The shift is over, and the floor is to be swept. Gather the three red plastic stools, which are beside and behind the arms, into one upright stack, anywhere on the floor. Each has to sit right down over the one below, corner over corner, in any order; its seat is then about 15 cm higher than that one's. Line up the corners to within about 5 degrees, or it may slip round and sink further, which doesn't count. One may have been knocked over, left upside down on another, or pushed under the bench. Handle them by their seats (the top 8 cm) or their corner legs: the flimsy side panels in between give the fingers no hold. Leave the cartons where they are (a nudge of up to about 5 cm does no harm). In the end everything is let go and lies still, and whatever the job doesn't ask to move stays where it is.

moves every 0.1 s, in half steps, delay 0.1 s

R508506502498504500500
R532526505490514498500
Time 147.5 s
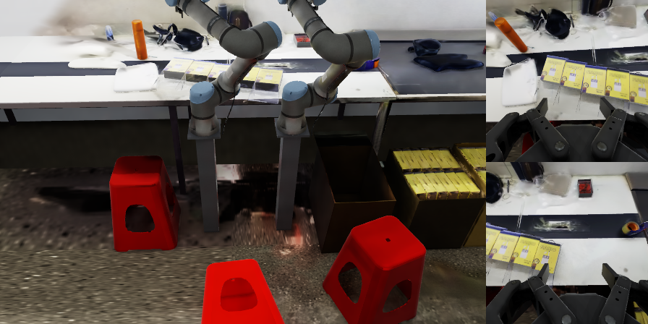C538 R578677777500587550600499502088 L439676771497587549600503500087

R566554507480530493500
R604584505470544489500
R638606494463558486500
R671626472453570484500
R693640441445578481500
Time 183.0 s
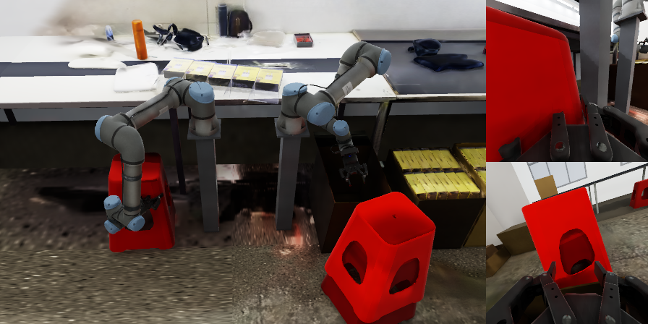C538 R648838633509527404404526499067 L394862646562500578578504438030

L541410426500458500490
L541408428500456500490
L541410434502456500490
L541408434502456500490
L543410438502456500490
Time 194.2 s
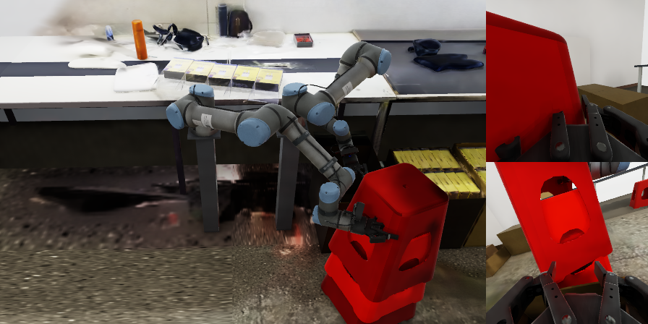C538 R648838633509527404404526499067 L652792512592493461461505408031

L500512502
L502510504498500504517
L502508502494498506517
L502508502492498508517
L502506502492498506524
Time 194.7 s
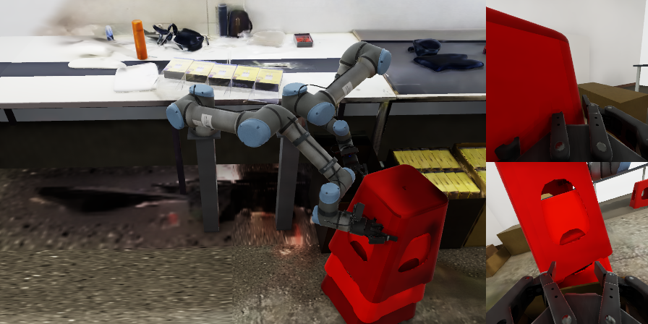C538 R648838633509527404404526499067 L652794512592495460460501408040

L502506502494500506510
L502506502494500506509
L502506502492498508500
L502506502492498508500
L502504502494498506500
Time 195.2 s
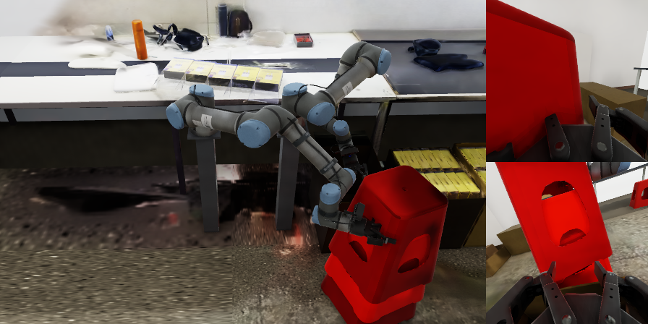C538 R648838633509527404404526499067 L652796512592497461461494408056

L500506500496500504509
L500508500494500506509
L498510500494500508509
L498510502492498508500
L500510502494498506500
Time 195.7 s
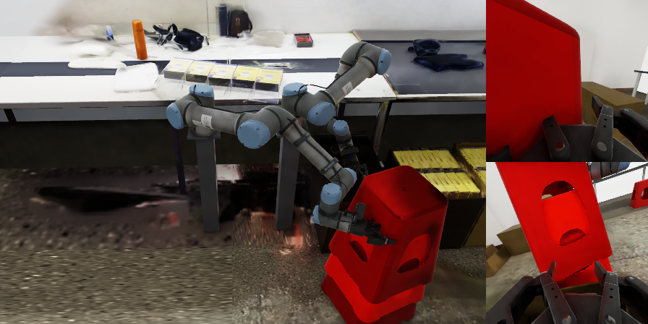C538 R648838633509527404404526499067 L652797512592500462462487408065

L500508502494498504500
L500506502
L500504502
L500506502
L500506502
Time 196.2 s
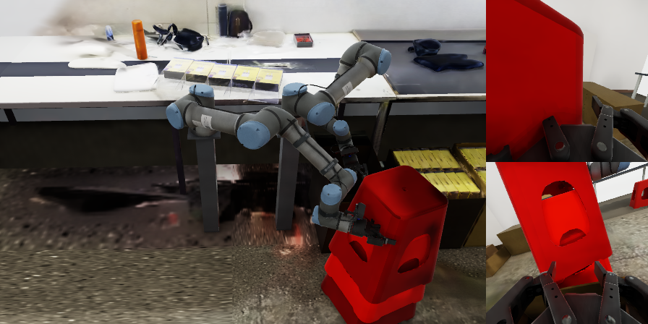C538 R648838633509527404404526499067 L652797512593500463463484408065

L500504500
hold
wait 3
L494500502
L482502505
L462502508
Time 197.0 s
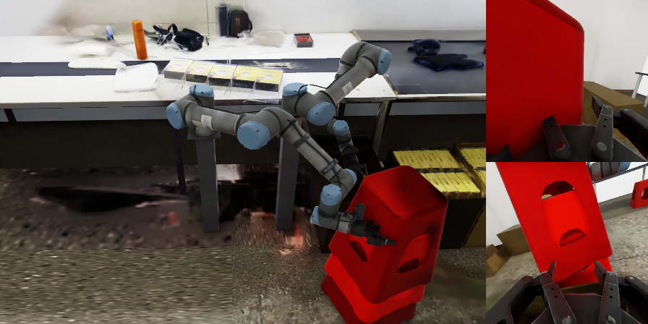C538 R648838633509527404404526499067 L652798512593501463463484408065

L443494513
L427496521
L413494528
L404492534
L400488539
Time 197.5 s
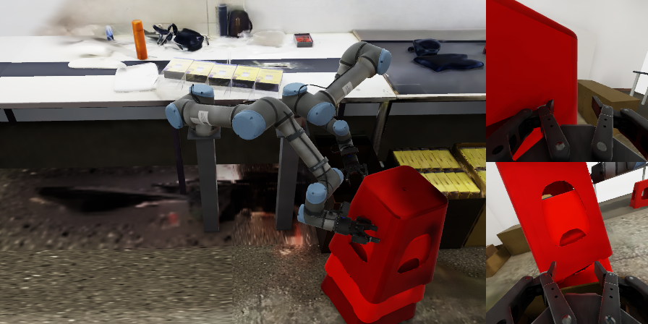C538 R648838633509527404404526499067 L634800518593501463463484408065

L404486542
L414486540
L432486533
L457488522
L480490509
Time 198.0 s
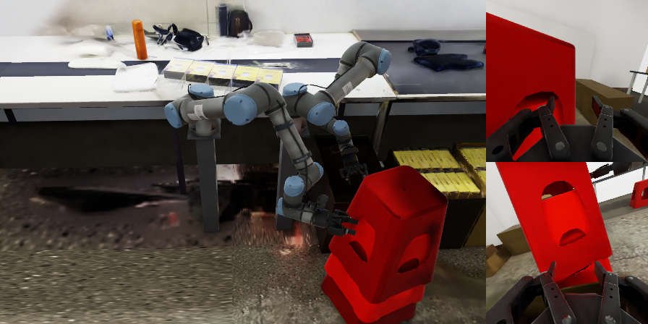C538 R648838633509527404404526499067 L617798526593501463463484408065

L496494502
L500494498
L500494498
L500494500
L502494500
L502496500
hold
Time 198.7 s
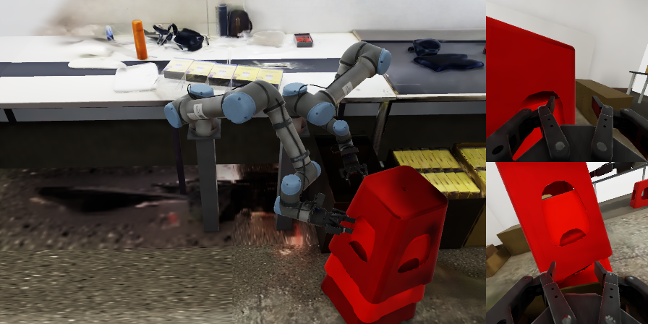C538 R648838633509527404404526499067 L615798527593501463463484408065

hold
hold
hold
hold
hold
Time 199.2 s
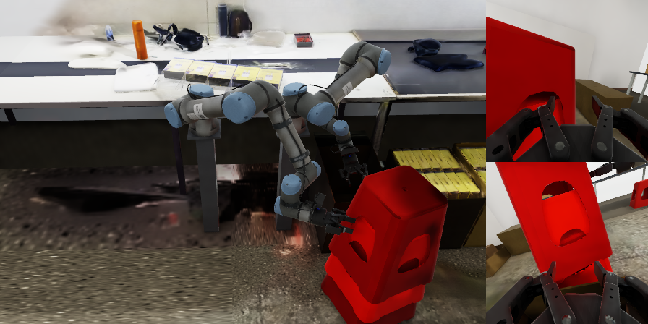C538 R648838633509527404404526499067 L615798527593500463463484408065

hold
hold
hold
hold
hold
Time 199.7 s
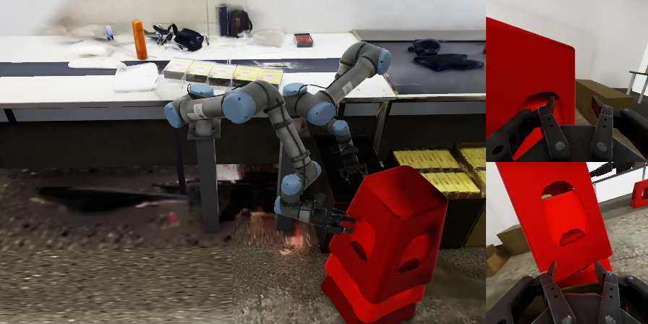C538 R648838633509527404404526499067 L615797527593500463463484408065

hold
hold
hold
hold
hold
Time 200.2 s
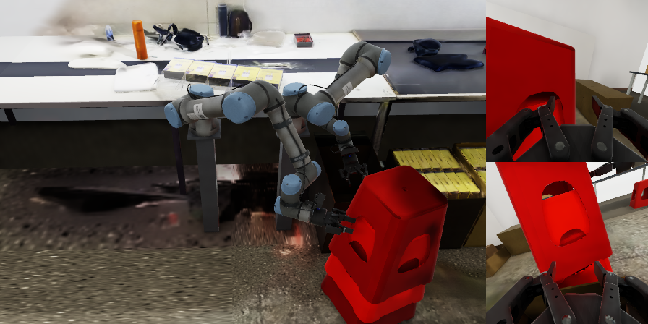C538 R648838633509527404404526499067 L615797527593500463463484408065

done
